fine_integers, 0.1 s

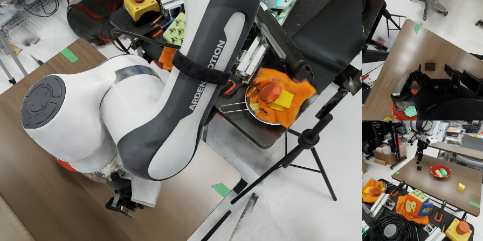R 595 205 42, -13 21 -97, 84 54 0, 76. Camera 639 383 686, -29 -33 -90, -73 68 -2
59507,20540,4176,-14022,-25577,-1727,7588

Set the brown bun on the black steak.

54871,20365,7487,-14719,-24833,-1249,7616
